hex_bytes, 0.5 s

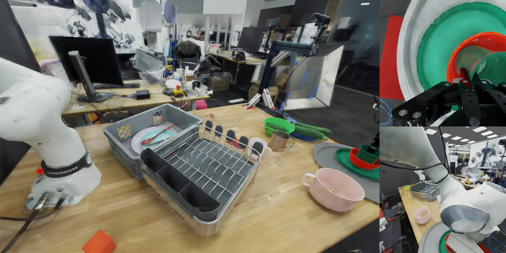R 813 446 504, -15 98 -14, -79 -21 -58, 6. Camera 520, 1 55 83, 100 -2 0

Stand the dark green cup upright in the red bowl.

802805803800800800FF6
